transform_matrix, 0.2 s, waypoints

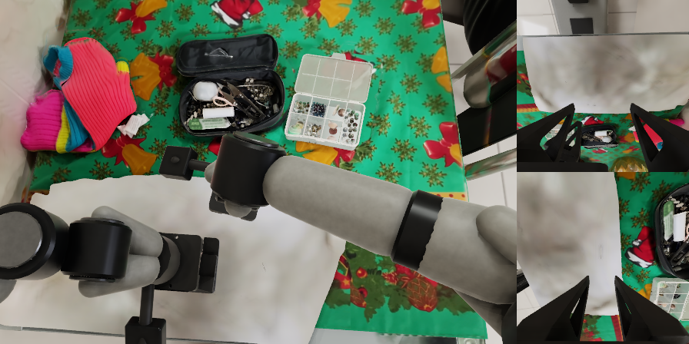R 426 113 106, 3 20 -98, 99 -16 0, 39. L 307 183 148, 4 1 -100, 1 100 1, 89. Camera 260 28 722, 31 8 -95, 7 -100 -6
right matrix: 0.155 0.987 0.031 0.426 0.967 -0.158 0.198 0.113 0.201 0.000 -0.980 0.106; gripper: 0.039
left matrix: -0.999 0.005 0.036 0.307 0.005 1.000 0.010 0.183 -0.036 0.011 -0.999 0.148; gripper: 0.089

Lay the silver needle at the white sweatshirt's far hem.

done
